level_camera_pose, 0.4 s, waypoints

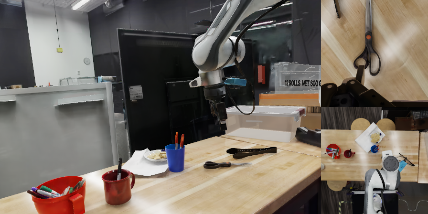R 216 178 786, 14 99 2, -4 2 -100, 85. Camera 350, -1 11 99, 100 7 0
R554544447514599502496502400085

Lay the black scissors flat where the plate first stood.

R552539441513599499496500400088
